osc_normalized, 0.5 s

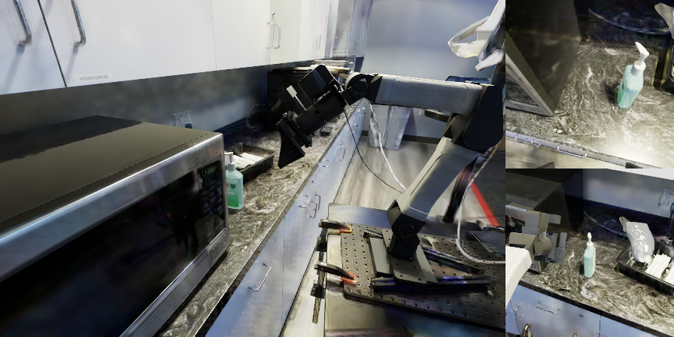R 335 4 245, 77 3 -64, 2 -100 -2, 74. Camera 247 620 500, 25 -87 -41, -96 -27 -1

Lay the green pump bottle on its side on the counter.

[0.230, -0.308, -0.091, 0.059, -0.119, 0.178, -1.00]
